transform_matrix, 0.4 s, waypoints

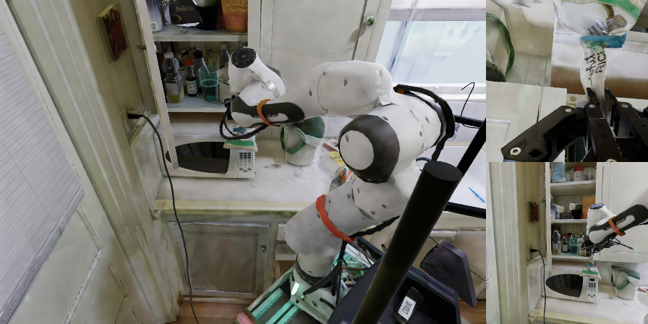R 508 -132 423, 47 -39 -79, 60 80 -4, 12. Camera -235 494 940, 60 -51 -62, -65 -76 0
matrix: -0.650 0.597 0.470 0.508 0.455 0.802 -0.388 -0.132 -0.608 -0.038 -0.793 0.423; gripper: 0.012

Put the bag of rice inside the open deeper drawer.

matrix: -0.784 0.592 0.187 0.422 0.462 0.757 -0.462 -0.090 -0.415 -0.276 -0.867 0.332; gripper: 0.000
